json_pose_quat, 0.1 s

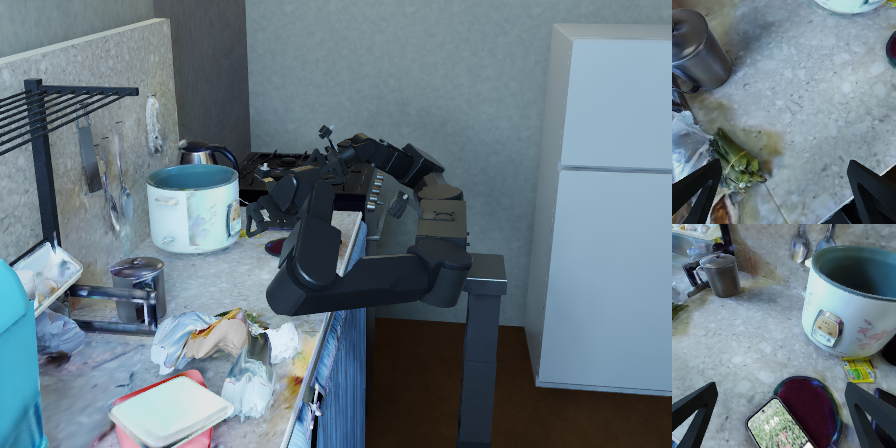R 469 -259 225, 80 43 -42, 48 -88 2, 99. L 499 130 215, 55 -32 -77, -56 -83 -5, 97. Base. Camera 103 1727 822, 14 -93 -34, -99 -15 0
{"right": {"position": [0.469, -0.259, 0.225], "rotation": [0.124, -0.814, -0.213, -0.526], "gripper": 0.099}, "left": {"position": [0.499, 0.130, 0.215], "rotation": [0.076, 0.897, -0.284, 0.330], "gripper": 0.097}, "base": [0.000, 0.000, 0.000]}

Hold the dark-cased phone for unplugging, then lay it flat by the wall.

{"right": {"position": [0.466, -0.265, 0.210], "rotation": [0.136, -0.821, -0.263, -0.489]}, "left": {"position": [0.502, 0.117, 0.208], "rotation": [0.074, 0.877, -0.326, 0.345], "gripper": 0.089}}
